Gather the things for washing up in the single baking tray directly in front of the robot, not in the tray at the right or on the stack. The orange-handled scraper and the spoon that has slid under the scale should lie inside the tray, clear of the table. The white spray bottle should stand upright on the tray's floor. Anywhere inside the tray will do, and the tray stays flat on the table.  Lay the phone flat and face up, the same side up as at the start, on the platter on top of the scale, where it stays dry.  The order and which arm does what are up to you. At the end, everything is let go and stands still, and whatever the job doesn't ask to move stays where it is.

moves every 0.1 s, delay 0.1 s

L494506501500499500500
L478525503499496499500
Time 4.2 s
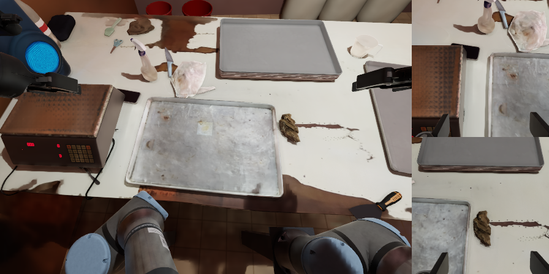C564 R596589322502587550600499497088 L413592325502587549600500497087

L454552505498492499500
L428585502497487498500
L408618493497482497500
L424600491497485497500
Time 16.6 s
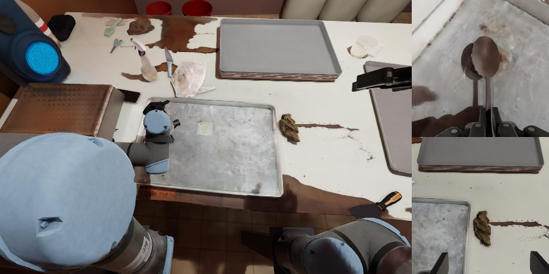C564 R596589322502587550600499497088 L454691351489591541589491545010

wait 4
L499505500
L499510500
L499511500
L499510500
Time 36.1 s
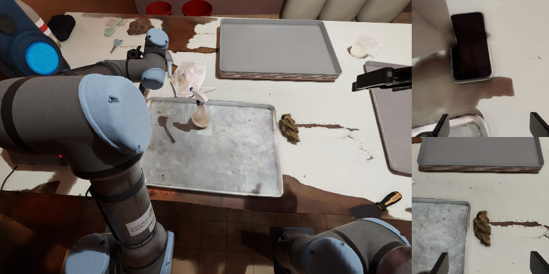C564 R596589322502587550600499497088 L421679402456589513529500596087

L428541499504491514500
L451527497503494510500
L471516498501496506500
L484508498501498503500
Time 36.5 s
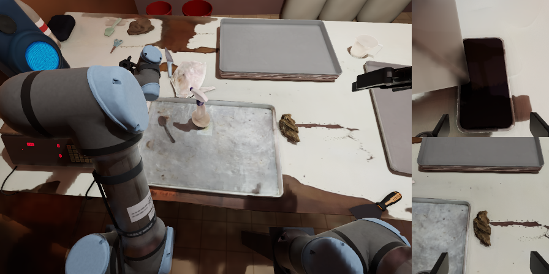C564 R596589322502587550600499497088 L405689402445583513522500597087

L492503499
L496501500
L497500500
hold
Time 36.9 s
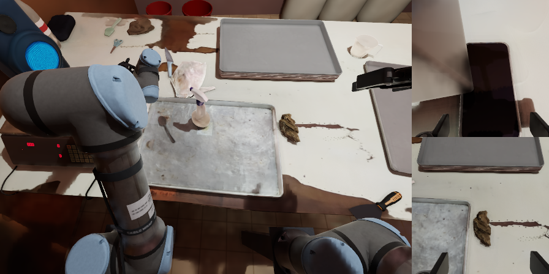C564 R596589322502587550600499497088 L403690402444582513522500598087

hold
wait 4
L498505501
L494509503
L492513504
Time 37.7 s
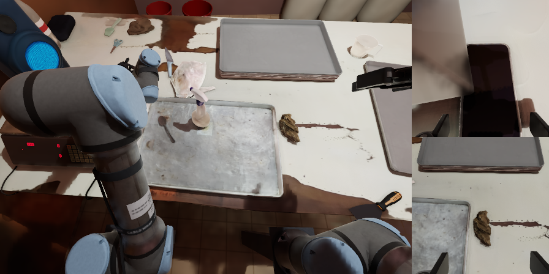C564 R596589322502587550600499497088 L402690402444582512522500598087

L489516505
L488518505
L488518505
L490515504
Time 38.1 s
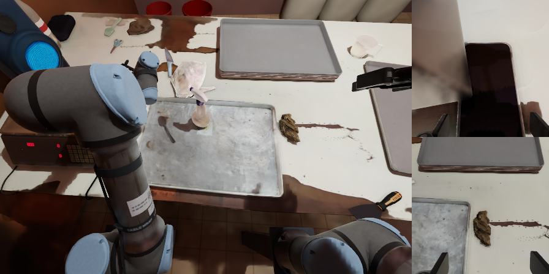C564 R596589322502587550600499497088 L400694403444582512522500598087

L493511503
L495507502
L497504502
L498502501
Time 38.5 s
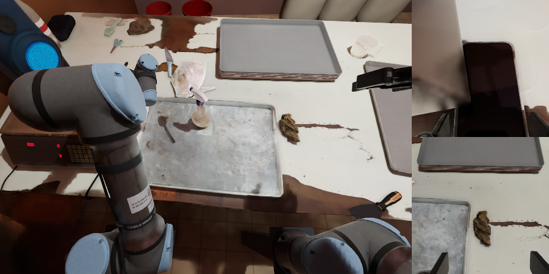C564 R596589322502587550600499497088 L398697403444582512522500598087

L499501501
hold
hold
L500500501500499500460
L500499501500499500460
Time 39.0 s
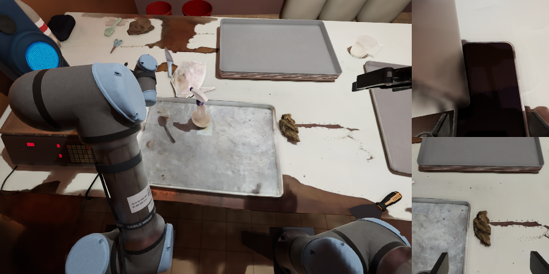C564 R596589322502587550600499497088 L398697404444582513522500598087

L500499500500499500460
hold
L500500499500500500460
L500500499500500500460
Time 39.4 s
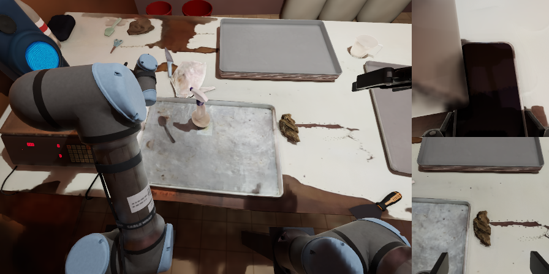C564 R596589322502587550600499497088 L398697404444582512521500598077

L504498504500500500460
L508496508500500500460
L512495512
L514494516
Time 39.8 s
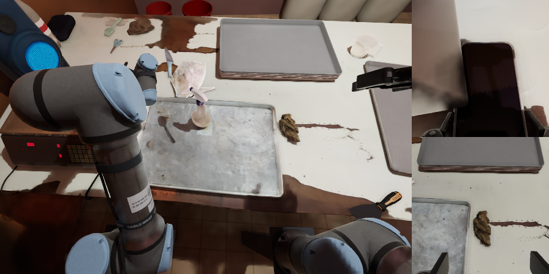C564 R596589322502587550600499497088 L399696405444582512521500598077

L515493517
L516493518
L516493518
L515477517
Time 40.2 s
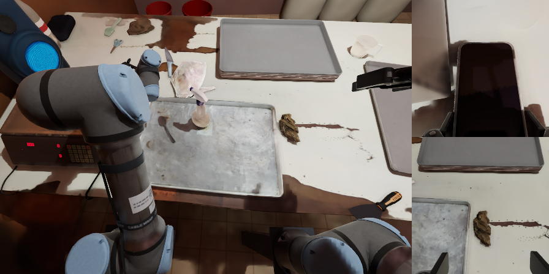C564 R596589322502587550600499497088 L402695409444582512521500598077

L515460516
L512445513
L509431510
L506425507
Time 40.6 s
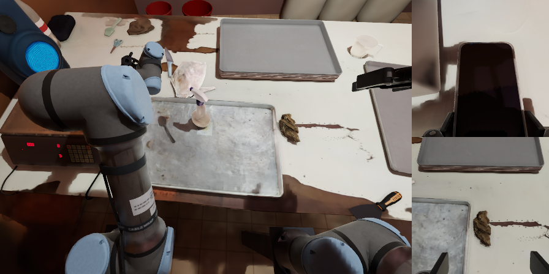C564 R596589322502587550600499497088 L406686412444582512521500598077

L504422504
L502421503
L501420501
L501439501
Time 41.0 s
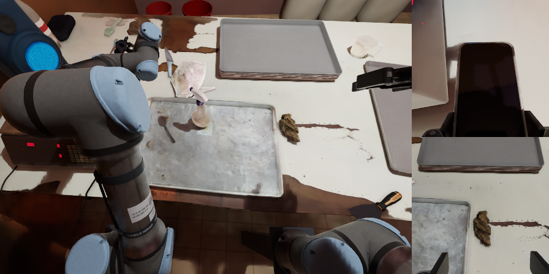C564 R596589322502587550600499497088 L406668413444582512521500598077

L501457500
L501474500
L500486501
L500492501
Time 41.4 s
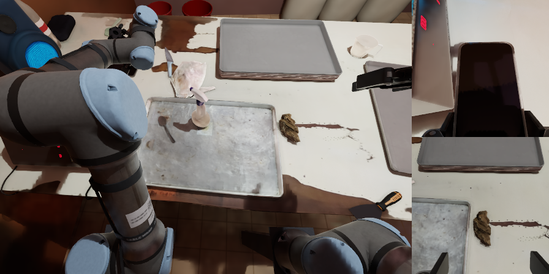C564 R596589322502587550600499497088 L406659413444582512521500598077

L500495501
L500496501
L500498500
hold
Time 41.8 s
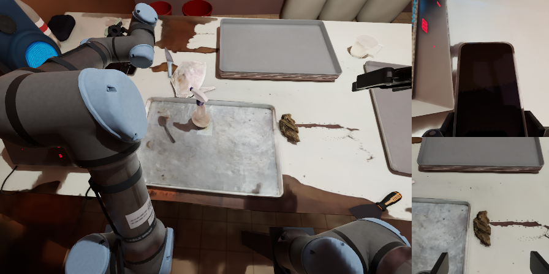C564 R596589322502587550600499497088 L406657413444582512521500598077

hold
hold
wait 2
L494500495
L477498483
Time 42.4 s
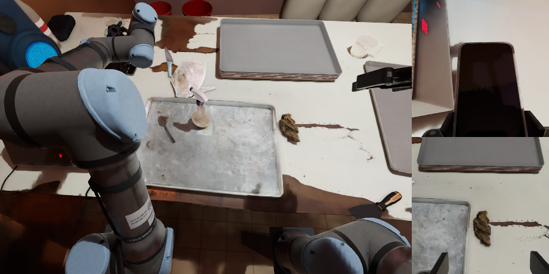C564 R596589322502587550600499497088 L406657413444582512521500598077

L454494463
L430491440
L413490416499500499490
L428492429
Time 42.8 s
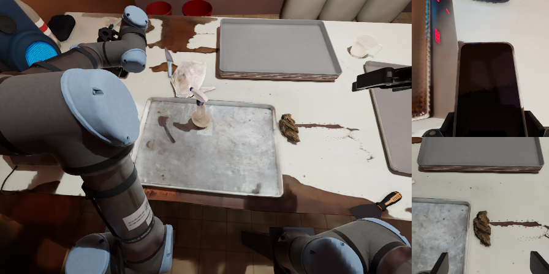C564 R596589322502587550600499497088 L394656403444582512521500598077

L427494415
L431496406
L434498398500500500490
L443500401
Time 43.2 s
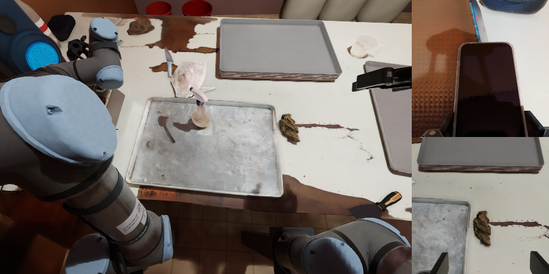C564 R596589322502587550600499497088 L376654382445583511521500598077

L458501419501500501490
L473501444
L485501467
L492501483
